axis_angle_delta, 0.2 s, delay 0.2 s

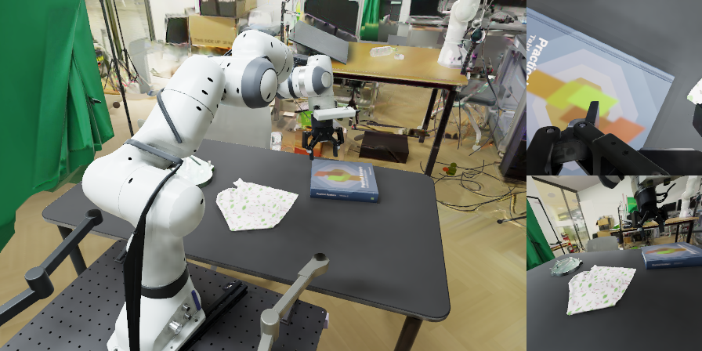R 680 -192 135, -27 -22 -94, -63 78 0, 87. Camera -403 -414 778, 77 32 -55, 39 -92 0

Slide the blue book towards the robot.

position: 5.0 1.8 -1.7; rotation: 0.62 -0.78 -0.01 15.7
